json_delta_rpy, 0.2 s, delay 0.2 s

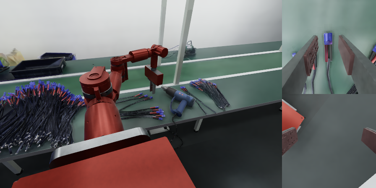R 369 -414 157, 13 -6 -99, 62 -78 13, 94. L 394 792 63, 0 0 -100, 15 -99 0, 29. Base. Head 72 34. Camera 68 56 609, 25 77 -58, 95 -31 0

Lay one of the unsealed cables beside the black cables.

{"left": {"position": {"x": 0.2, "y": 0.6, "z": 8.0}, "rotation": {"roll": 0.0, "pitch": -0.2, "yaw": 0.2}, "grip": 0.30}}
